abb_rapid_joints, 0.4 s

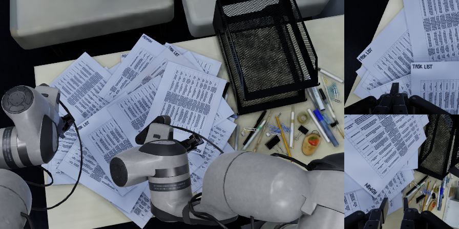R joints 4 4 43 -141 -41 113 57, 349 -127 145, 20 -64 -75, 21 -71 67, 28. L joints 7 3 -12 -139 2 143 -29, 488 263 136, 3 0 -100, 36 -93 1, 0. Camera 145 4 1261, 27 -7 -96, -27 -96 0
T_ROB_R: MoveAbsJ [3.6,4.2,43.5,-140.9,-40.9,112.9,56.9], vmax, fine, tool0;
T_ROB_R: g_MoveTo 28.3;
T_ROB_L: MoveAbsJ [7.0,3.0,-12.0,-139.3,2.4,143.0,-29.1], vmax, fine, tool0;
T_ROB_L: g_MoveTo 0.0;

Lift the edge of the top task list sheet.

T_ROB_R: MoveAbsJ [10.7,18.2,43.7,-133.4,-48.0,99.4,69.5], vmax, fine, tool0;
T_ROB_R: g_MoveTo 27.8;
T_ROB_L: MoveAbsJ [6.1,11.3,-11.9,-134.7,4.6,145.3,-32.7], vmax, fine, tool0;
T_ROB_L: g_MoveTo 0.1;
